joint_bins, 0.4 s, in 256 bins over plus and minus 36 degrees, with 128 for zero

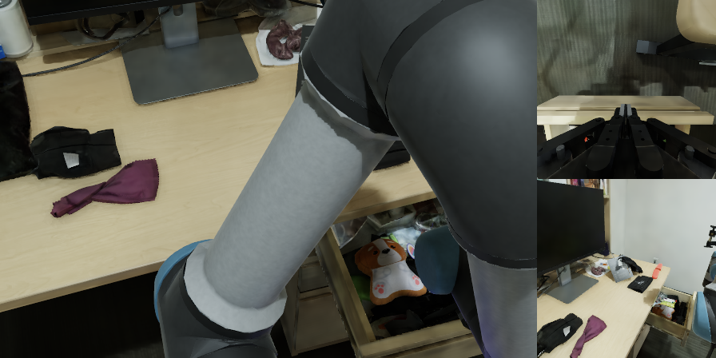R joints -272 -65 136 -159 -90 90, 116 -408 -35, -1 2 -100, 4 100 2, 1. Camera -194 32 851, 60 -19 -78, -30 -95 0

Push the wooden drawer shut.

128 144 125 118 128 128 0
